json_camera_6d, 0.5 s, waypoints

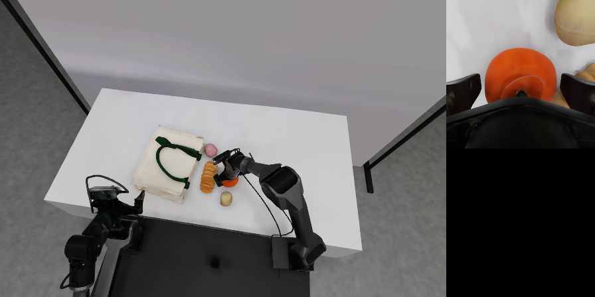R 29 132 1129, -8 39 92, -89 40 -24, 98. L -318 145 823, 12 -46 88, -99 -14 7, 99. Camera 1086, 2 -49 -87
{"right": {"position": [0.029, 0.132, 1.129], "rotation": [0.459, 0.833, -0.311, -0.885, 0.397, -0.242], "gripper": 0.098}, "left": {"position": [-0.318, 0.145, 0.823], "rotation": [-0.094, 0.876, 0.474, -0.988, -0.141, 0.066], "gripper": 0.099}}

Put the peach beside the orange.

{"right": {"position": [0.015, 0.089, 1.101], "rotation": [0.583, 0.786, -0.203, -0.801, 0.516, -0.304], "gripper": 0.097}, "left": {"position": [-0.318, 0.144, 0.823], "rotation": [-0.093, 0.876, 0.474, -0.988, -0.141, 0.067], "gripper": 0.099}}
